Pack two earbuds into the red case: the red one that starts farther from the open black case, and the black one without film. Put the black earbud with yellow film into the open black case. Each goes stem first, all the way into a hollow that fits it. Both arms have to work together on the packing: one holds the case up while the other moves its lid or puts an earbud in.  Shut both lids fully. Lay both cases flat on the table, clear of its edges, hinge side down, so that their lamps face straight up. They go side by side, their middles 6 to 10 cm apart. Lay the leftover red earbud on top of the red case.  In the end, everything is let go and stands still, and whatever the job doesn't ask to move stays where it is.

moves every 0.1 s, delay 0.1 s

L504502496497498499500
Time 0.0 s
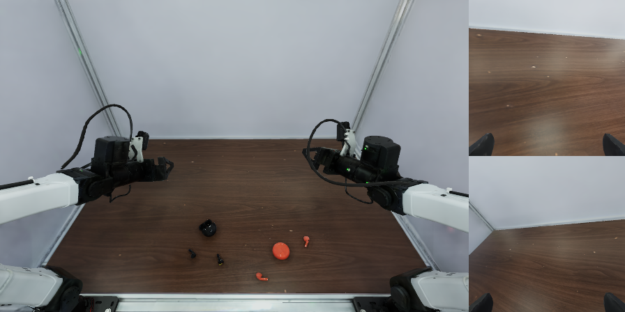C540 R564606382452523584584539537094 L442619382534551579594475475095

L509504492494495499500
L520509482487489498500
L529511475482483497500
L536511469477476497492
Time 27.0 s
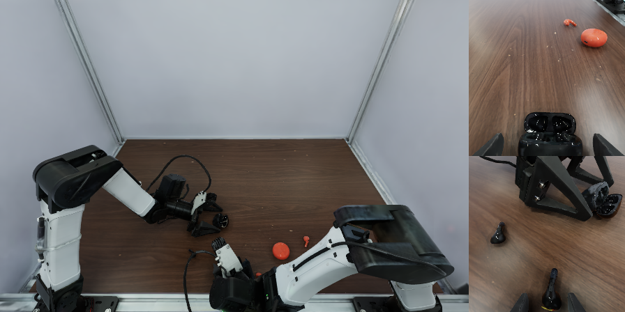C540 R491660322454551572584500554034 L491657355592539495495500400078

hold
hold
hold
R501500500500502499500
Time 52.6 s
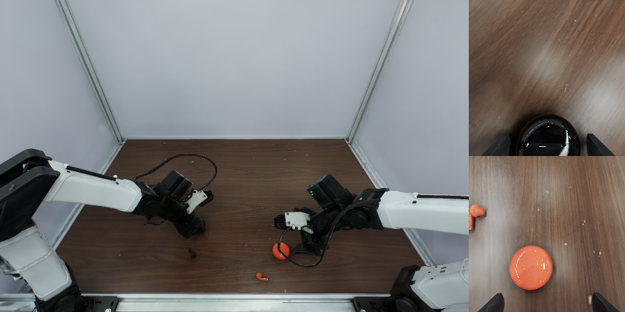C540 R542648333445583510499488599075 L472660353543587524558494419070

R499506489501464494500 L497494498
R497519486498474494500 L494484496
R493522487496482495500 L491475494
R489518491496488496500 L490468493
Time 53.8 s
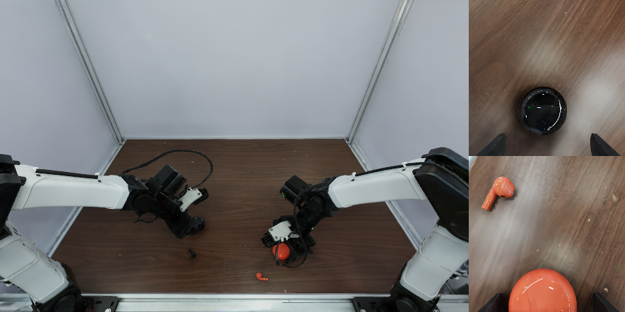C540 R536661330457588481460500592075 L468653350541589522558493419074

R499499496500496499500 L502489504502501498500
R499499496500496499500 L501496500
R499500496500496499500
R499499497500497499500 L500502499
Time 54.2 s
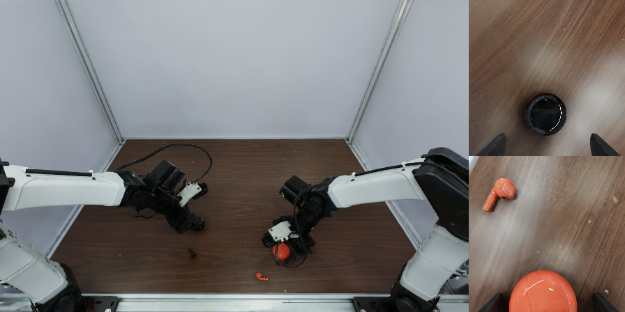C540 R536661330457588481459500591075 L469649351543587524558494418074

R500500498
R502500499
R502500499
R502500499
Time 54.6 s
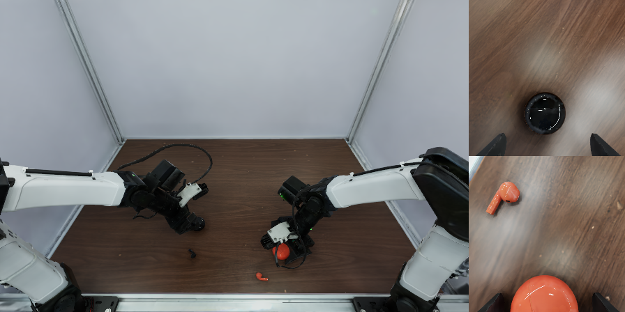C540 R535661329458588480457500590075 L469649351543587523557494418074

hold
hold
hold
hold
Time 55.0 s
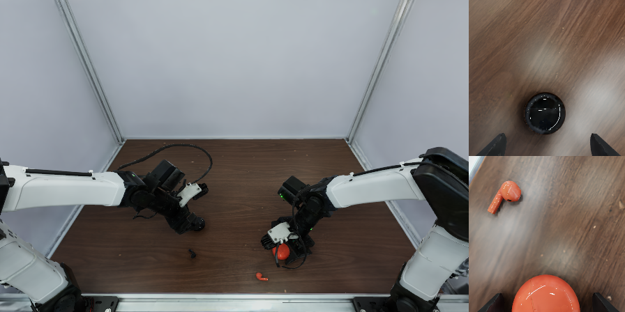C540 R536661329458588480456500590075 L469649351543587523557494418074

L502500501497498499500
L503498501495496499500
R500499501500500500485 L507494502488490498500
R500499501500500500485 L509492502482485498500
R500499501500500500475 L511489501474480497500
R500499501500500500484 L511489499469476497500
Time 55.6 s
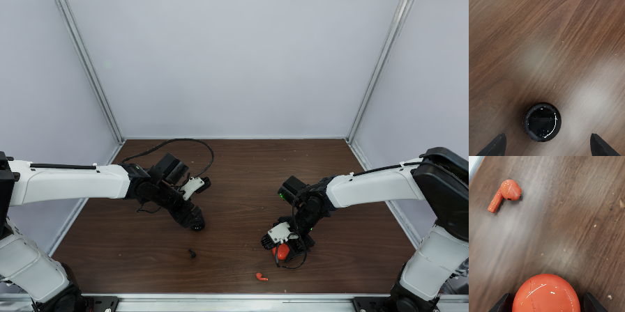C540 R536661329459589480457500590058 L473645353544587520562486423074

R500499501500500500482 L510489496464474497500
R500499500500500500489 L510489493462473497500
R499498500501500501490 L510490490460472497500
R499496500501500502490 L510489489460472497500
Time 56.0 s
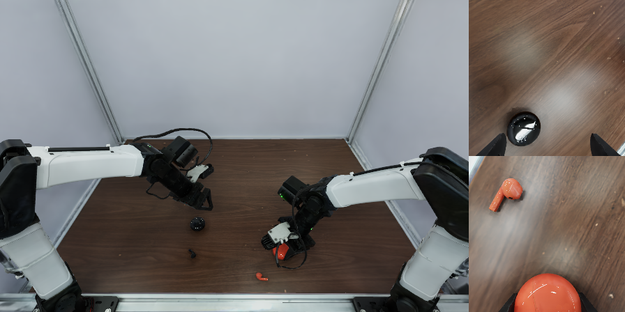C540 R536661329459589479457501590049 L479639357546588507576464446074

R498489501504500504490 L511488489460472497500
R498482502506499506490 L512487490459472497500
R492471507513497512490 L513486490459472497500
R487464511518494517490 L513485491459472497500
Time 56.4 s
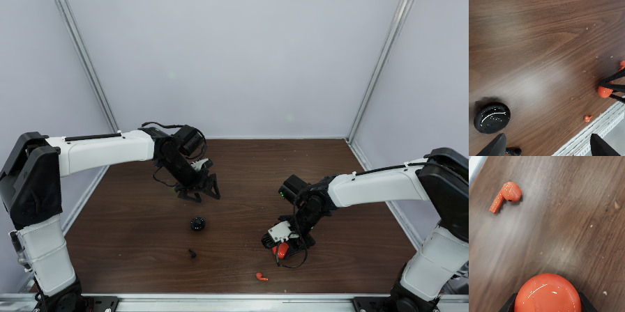C540 R536658330457588482456497590049 L484634359551585491583448480074

R478463519525490522490 L513484491459472497500
R469465526531486525490 L514483491459472497500
R462466532535483528490 L515482492459472497500
R457464535538482530490 L516482493458472497500
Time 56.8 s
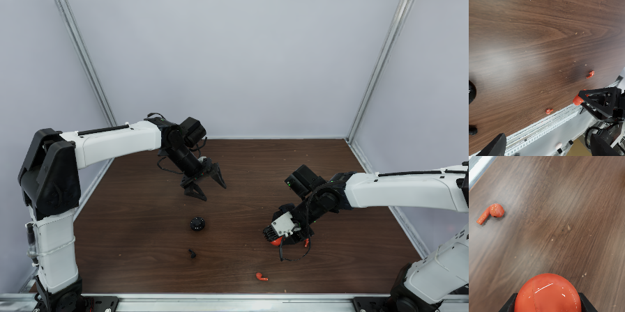C540 R530648335443582496452470583049 L489628360559578479581444520074

R454459536540481532490 L517482495458473496500
R452453537542480534490 L517481496458473496500
R451451537542479535490 L516482497460474496500
R452453537542479535490 L517481498463476496500
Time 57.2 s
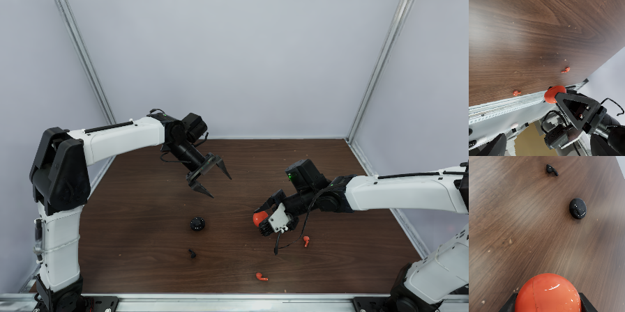C540 R519639345424564511452434557049 L494623360568567471569454556074

R457454535541480533490 L515484500470480496500
R460450534541481533490 L513487500476485496500
R466448527536484529490 L509492500483490497500
R472447523532486526490 L505496498488494498500
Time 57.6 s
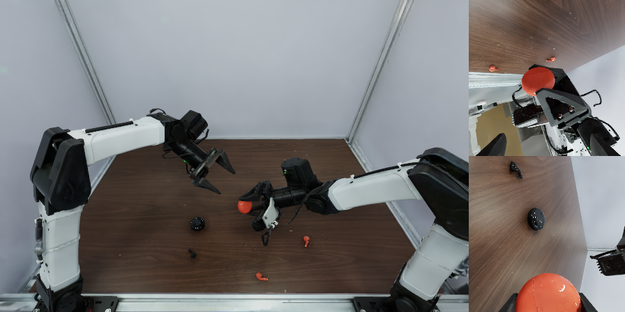C540 R507634354410542513463411526049 L498618361576558469555469577074

R482454514523490520490 L502500497492497499500
R491464508516494515490 L501501496494498500500
R496474505510496510490 L500502496495499500500
R499480504508498508490 L500502496495499500500
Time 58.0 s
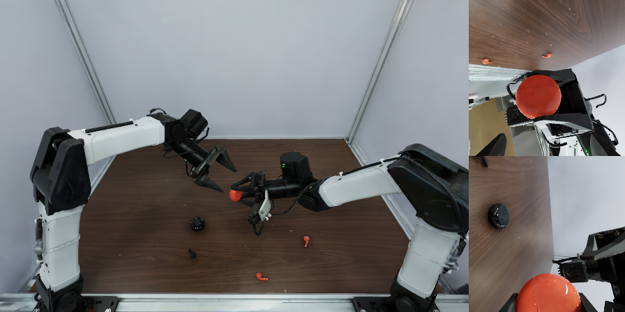C540 R502627358404526511474404507049 L499617361577556470552472581074

R500484504506498506490 L499503496496500500500
R500485505506499506490 L499503496497500500500
R500487504505499505490 L499504496
R499489503504500504490 L499504497
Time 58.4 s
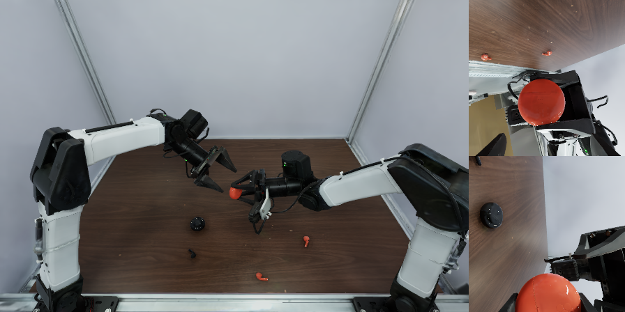C540 R502624359403523510477403503049 L499617361578555468551474582074

R499493501502500503490
R499497501
hold
hold
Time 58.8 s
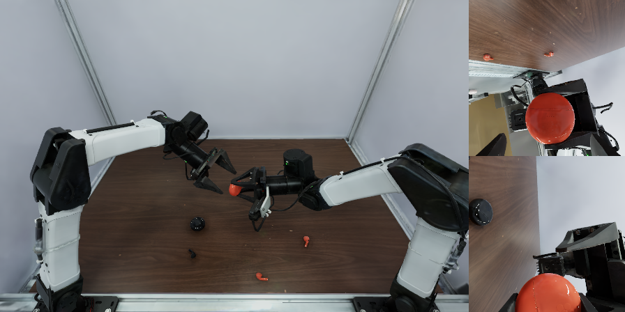C540 R501622359402519510481402499049 L499618360577555468551476582074

R501503500
R501503500
R501503500
R501503500
R501503500
R501502500
R501502500
R500502500
R500502500
